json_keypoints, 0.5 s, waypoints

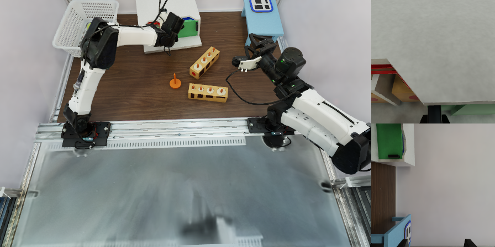R 251 -281 231, 91 42 -1, 1 0 100, 50. L 494 57 79, 85 12 -51, 14 -99 0, 10. Camera -291 -23 746, 39 -1 -92, -3 -100 0
{"right": {"points": [141.9, -331.2, 232.0, 250.7, -281.0, 196.6, 251.1, -281.1, 266.3]}, "left": {"points": [392.3, 42.3, 140.2, 496.7, 42.5, 79.1, 492.3, 72.1, 79.1]}}

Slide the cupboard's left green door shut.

{"right": {"points": [141.8, -331.2, 232.3, 250.6, -281.1, 196.7, 251.2, -281.2, 266.3]}, "left": {"points": [380.4, 118.1, 141.4, 483.6, 122.4, 79.0, 479.9, 146.9, 79.5]}}
